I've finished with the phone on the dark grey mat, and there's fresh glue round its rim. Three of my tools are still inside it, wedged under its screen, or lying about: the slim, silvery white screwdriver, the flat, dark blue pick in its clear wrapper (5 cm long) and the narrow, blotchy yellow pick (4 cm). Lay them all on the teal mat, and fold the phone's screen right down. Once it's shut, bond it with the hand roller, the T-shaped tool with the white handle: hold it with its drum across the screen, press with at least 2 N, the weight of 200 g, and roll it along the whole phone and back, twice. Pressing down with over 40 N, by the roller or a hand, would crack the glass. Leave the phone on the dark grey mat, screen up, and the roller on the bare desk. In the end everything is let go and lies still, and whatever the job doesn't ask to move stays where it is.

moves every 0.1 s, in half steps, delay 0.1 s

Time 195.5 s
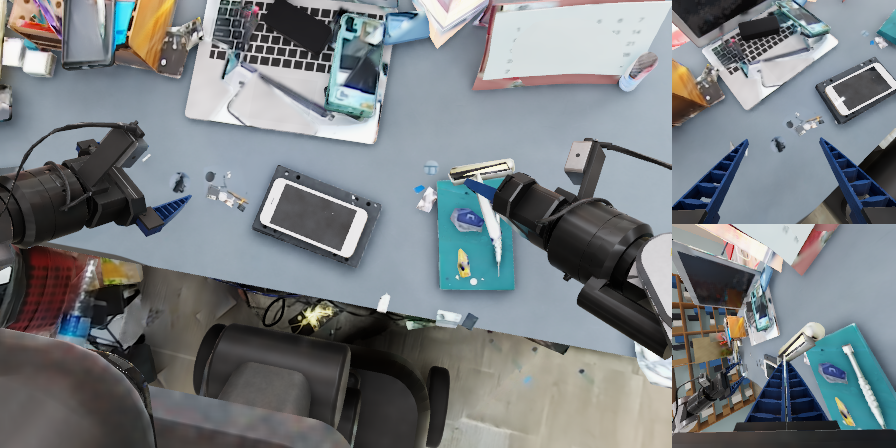C580 R522692286439559553552580470002e564609197 L411694293543581539568500426100e333605235

R568512509507530504499
R568514509507530504499
R566518511507530504499
R564522510507530504499
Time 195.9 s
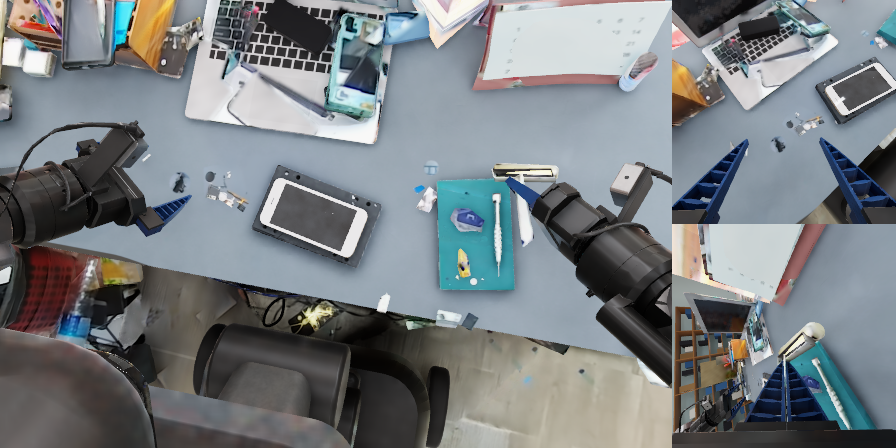C580 R537695287450556566544582464002e561614191 L411694293543581539568500426100e333605235

R564524510507528504499
R562524511507526504499
R536512512506516502499
R528510511506512502499
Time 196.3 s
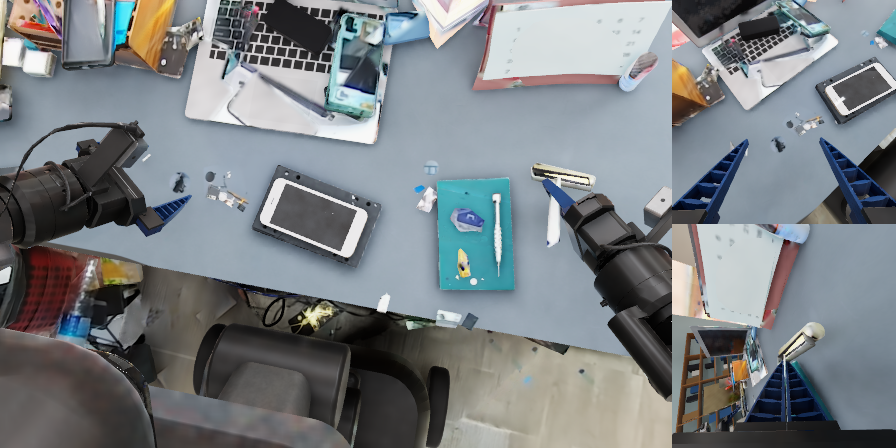C580 R549701287462553576537584460002e556620188 L411694293543581539568500426100e333605235

R534512511508512502499
R532514512507512504499
R520504515505510504499
R508506515504506501499
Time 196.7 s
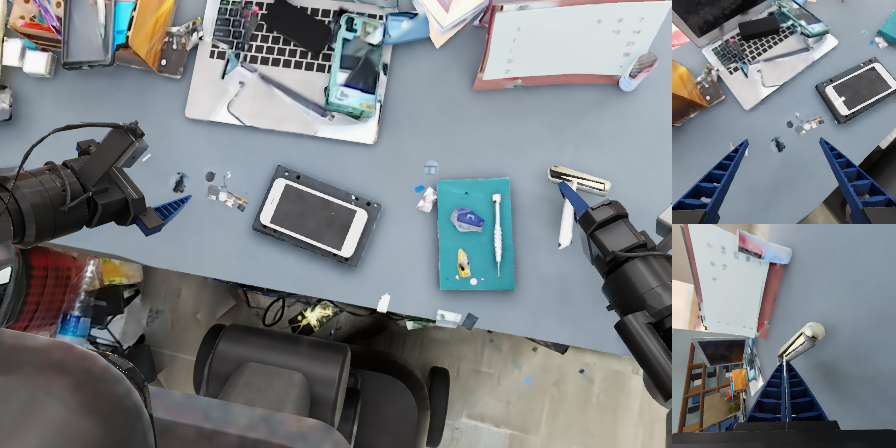C580 R555705287467551580533585460002e553624190 L411694293543581539568500426100e333605235

R502510513
R498510512
R498506512
R496504511
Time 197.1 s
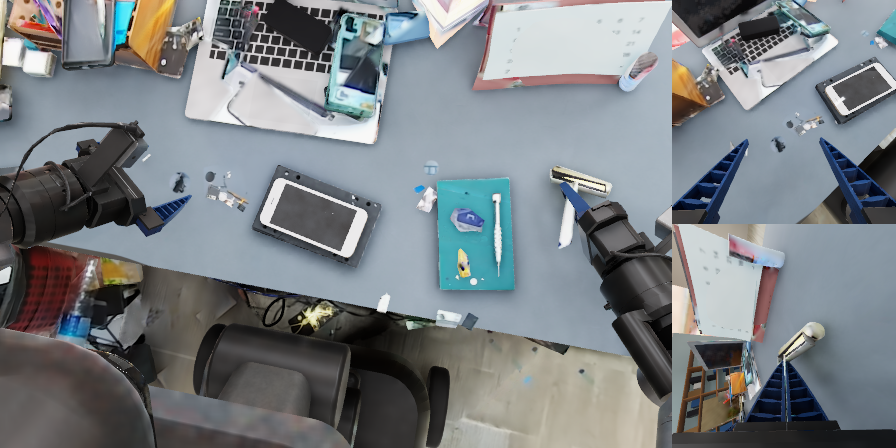C580 R556708287469551580533585459002e551626192 L411694293543581539568500426100e333605235

R496504511
R498502512
R498502512
R496502511
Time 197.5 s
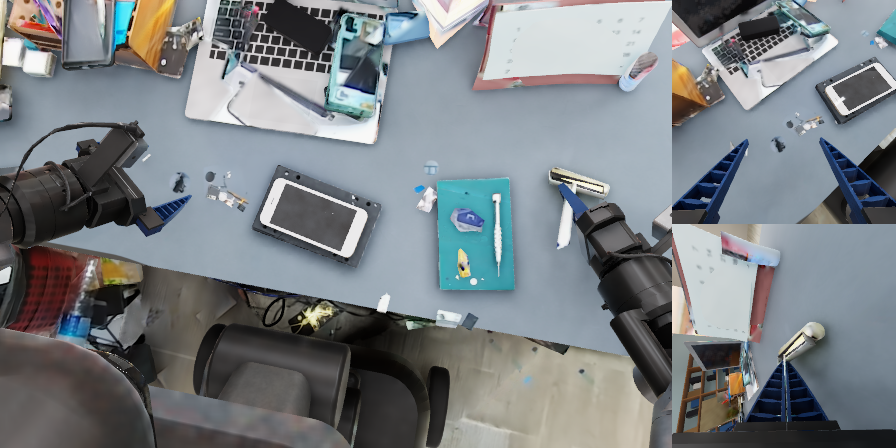C580 R556710287469551580533585459002e550628194 L411694293543581539568500426100e333605235

R496498511
R495498509
R496498507
R494498506
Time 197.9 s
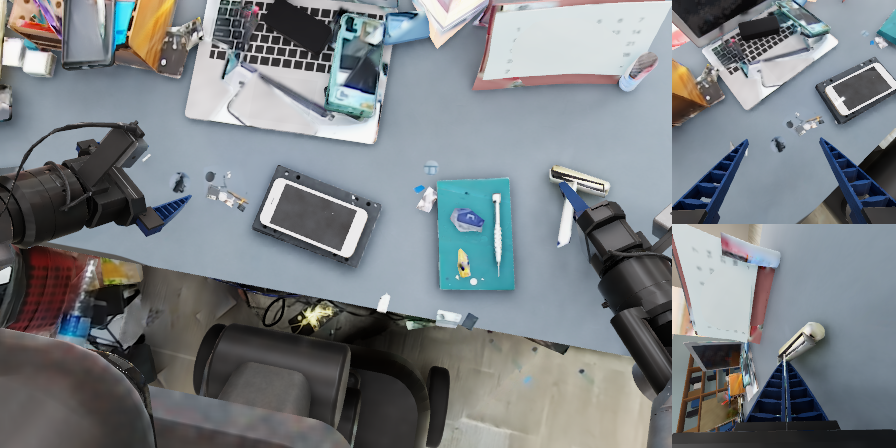C580 R557711288469550581533585460002e549628195 L411694293543581539568500426100e333605235

R494498506
R494498506
R494498506
R494498505
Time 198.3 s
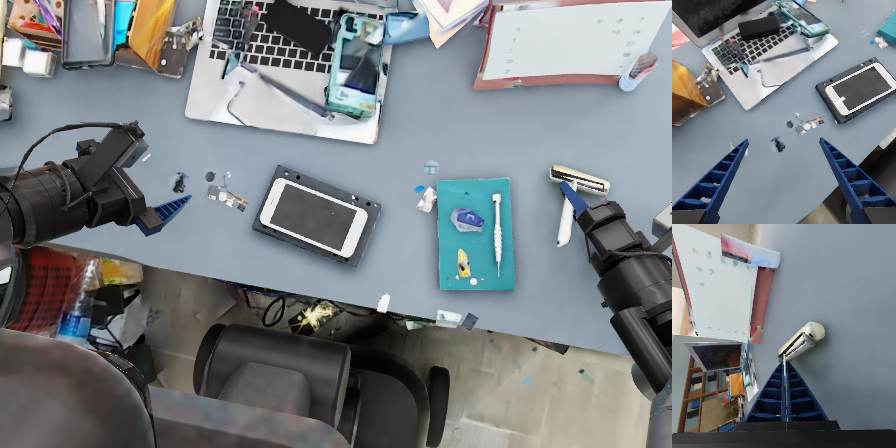C580 R557711288469550581532586460002e549629195 L411694293543581539568500426100e333605235

hold
hold
hold
hold
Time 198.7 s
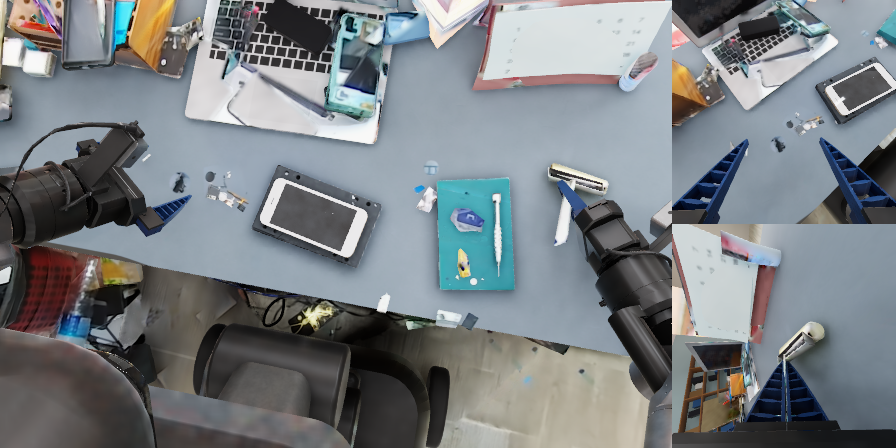C580 R556711289469549581532586460002e549629195 L411694293543581539568500426100e333605235

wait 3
R502498501502500501514
R502498501500500500507
R504500499500500500508
R505500497
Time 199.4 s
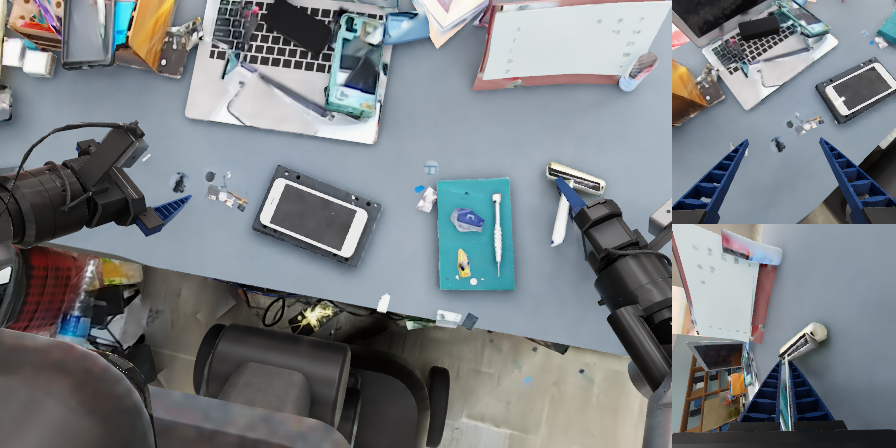C580 R556710289468549581532586461010e549629195 L411694293543581539568500426100e333605235

R503500497500500500511
R502498501500500500508
R503498499500500500512
R503500497500500500509
